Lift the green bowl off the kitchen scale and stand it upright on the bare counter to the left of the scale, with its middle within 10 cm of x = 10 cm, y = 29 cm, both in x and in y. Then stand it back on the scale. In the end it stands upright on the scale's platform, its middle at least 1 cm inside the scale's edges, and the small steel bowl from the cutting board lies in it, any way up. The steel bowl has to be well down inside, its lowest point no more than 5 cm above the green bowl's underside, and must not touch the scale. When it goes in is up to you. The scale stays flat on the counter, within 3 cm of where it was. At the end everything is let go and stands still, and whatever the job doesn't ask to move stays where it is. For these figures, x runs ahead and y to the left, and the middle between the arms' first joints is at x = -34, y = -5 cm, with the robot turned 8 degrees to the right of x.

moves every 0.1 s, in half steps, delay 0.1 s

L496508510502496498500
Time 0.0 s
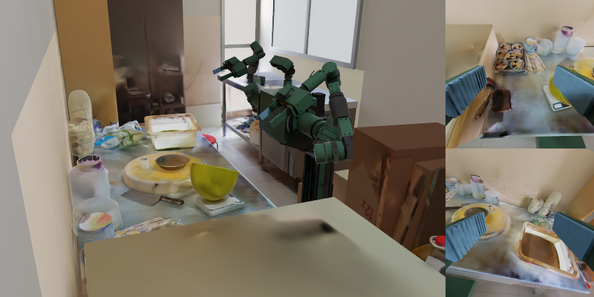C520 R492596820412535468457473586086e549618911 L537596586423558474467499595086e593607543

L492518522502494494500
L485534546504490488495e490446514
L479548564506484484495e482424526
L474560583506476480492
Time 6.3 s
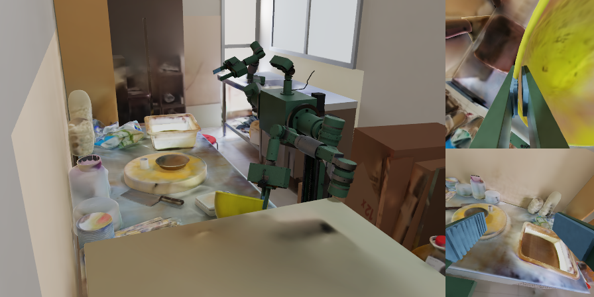C520 R492596820412535468457473586086e549618911 L537679581483590461420510559011e595622542

L500500500500498500539
L500500500500500502519
hold
hold
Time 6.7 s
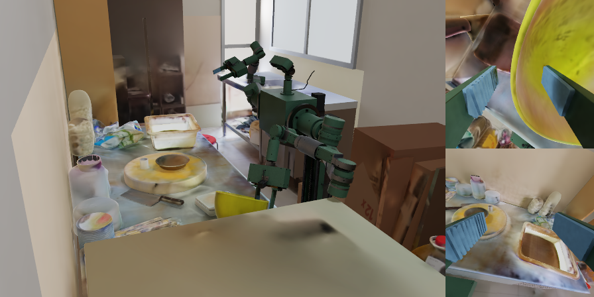C520 R492596820412535468457473586086e549618911 L537680581483590461421511560056e595623542

hold
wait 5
L500500500500500500460
L500500500500500500460
L500500500500500500460
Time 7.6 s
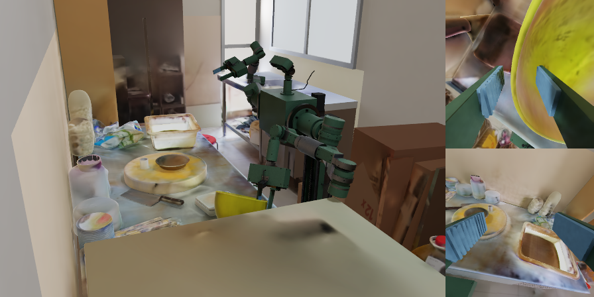C520 R492596820412535468457473586086e549618911 L537680581483590461420511560031e595623542

L500500500500500500478
L500500500500500498494
hold
hold
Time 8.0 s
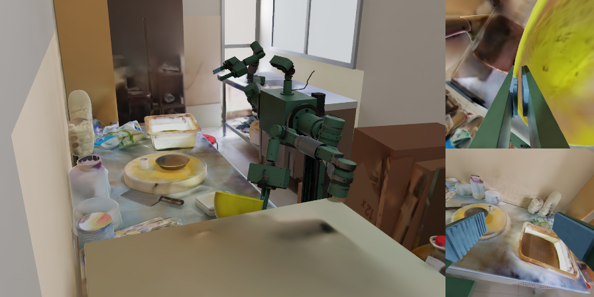C520 R492596820412535468457473586086e549618911 L536679581483590461420510559004e595622542

hold
R494508492498502496500 L502488500
R490516484496504492500 L502474502
R477532468494506482500 L496450510
R469544455492510474500e532420485 L490430516
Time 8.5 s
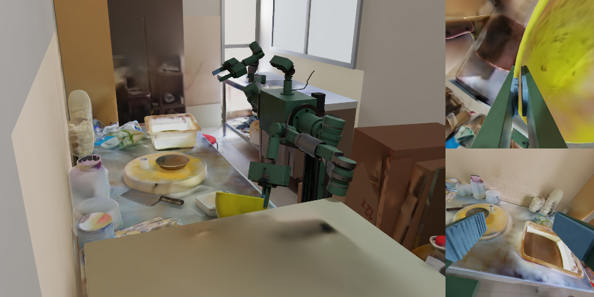C520 R491599817413538468457477588086e551613910 L537676582484591461421512560003e593620542

R459560439487514466491 L475434540
R451572427485516460491 L465448563e407452530
R447580423485516458492 L452472587e377454546
R447582421485516456494 L444492603
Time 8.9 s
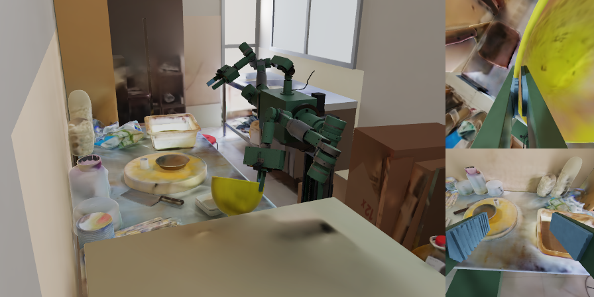C520 R483609806420553470462495593078e557593905 L533665589484591461420512560003e582611545

R446582419485516456492 L442500611
R447584421485518456494 L442500611
R447582421485518456493 L444500607
R446582419485516456494 L446502603
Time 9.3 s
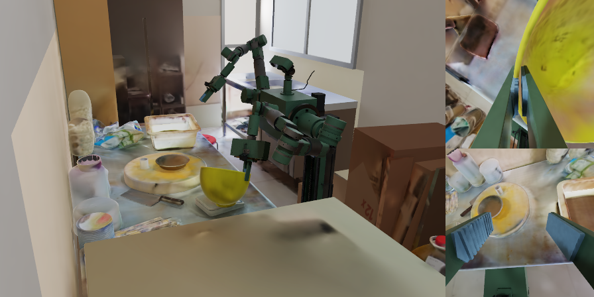C520 R470627786439574471479520596068e544558884 L520664614484591461420512559003e553602562

R448582419483516456492 L457512581
R448584419483516456493 L469522561
R448584419483516456492 L483526534
R450582419483516456494 L490526518
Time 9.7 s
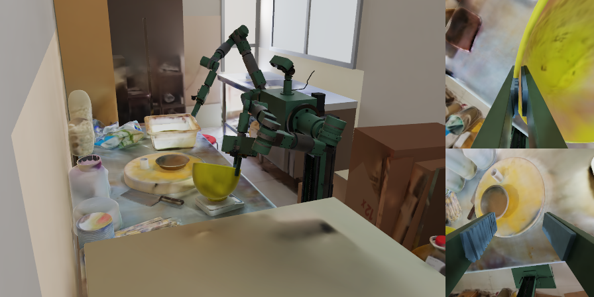C520 R459644769461586466499536593058e516548864 L512667629484591461421512560003e538600576

R452586419483516458493 L496520508
R452590419483516460495 L498516504
R465586433489510470500 L500510502500500500536
R473580444494506480500 L502504502500502500536
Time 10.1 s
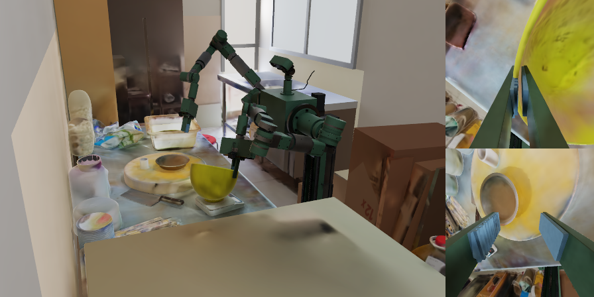C520 R448660752481589459522545587051e489556851 L510670631483590461420510559010e536602578

R485558462496504490500 L500500500500500500522
R494540478
R498518490
R500506498
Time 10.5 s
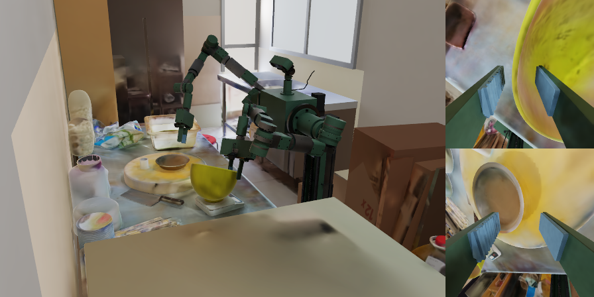C520 R446671745486589457526545585051e479561843 L510671631483590461420511559039e536602578

hold
hold
R496512496 L504484506
R492522490 L506470514
R486546478500500498492 L513438528500500500515
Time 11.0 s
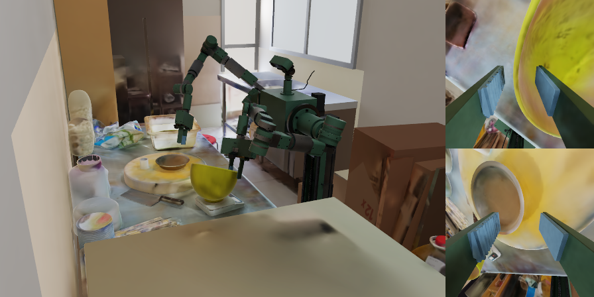C520 R445673744486589457526546585051e477563841 L511669632484591461420511559039e536599579

R481566468500500498492 L519412538500500500515
R485574466502500500487 L533392547500502502520
R489574466502500500489 L547384551500500502515
R494556474500498500492 L549394547500500500517
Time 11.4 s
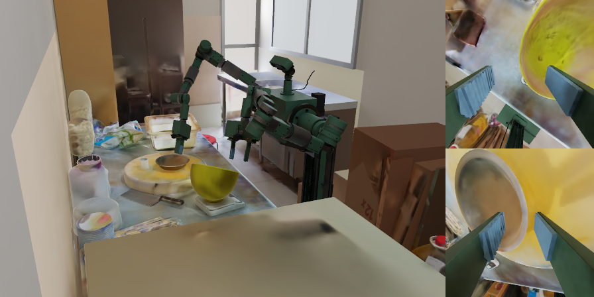C520 R441685738486589457527545585037e470567832 L517650640484591461420511559067e537586586

R496538484500498500494 L547404541498502500512
R500516492 L533434529498500500508e533428531
R502506498 L520458520e530446519
R500500500500500500470 L510480508
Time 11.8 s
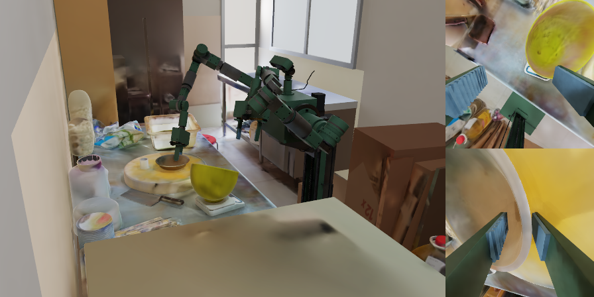C520 R440692735487589457526545585030e466571826 L525633648483590461420511559085e542570594

R500500500500500500470 L504494502
R500500500500500500485
R500500500500500500494
R500500500500500500494
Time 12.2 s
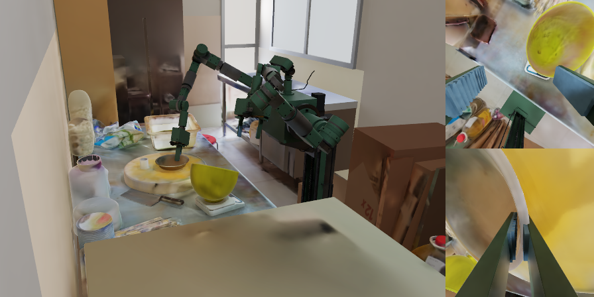C520 R440692735486589457526545585007e466571826 L526631648483590460420511559086e544567595

R500500500500500500494
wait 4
R500486500
R500470502
R500436498
R502410496
